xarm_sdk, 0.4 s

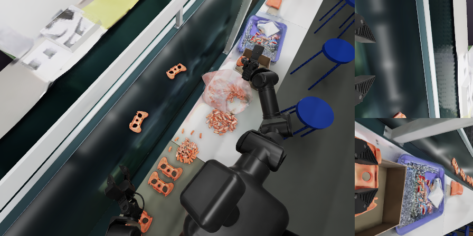R 283 -832 131, 28 -76 -59, -94 -34 1, 43. L 429 212 104, 81 -9 -58, -11 -99 0, 59. Camera 164 23 1018, 22 -26 -94, -75 -66 0
right.set_servo_cartesian([282.6, -832.0, 131.3, 179.5, -53.9, -69.4])
right.set_gripper_position(338)
left.set_servo_cartesian([428.6, 212.1, 104.0, 179.7, -54.5, -5.9])
left.set_gripper_position(463)

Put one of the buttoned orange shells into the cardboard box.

right.set_servo_cartesian([259.0, -866.9, 127.3, 180.0, -54.1, -73.3])
right.set_gripper_position(221)
left.set_servo_cartesian([428.6, 212.2, 103.8, 179.8, -54.5, -6.0])
left.set_gripper_position(471)
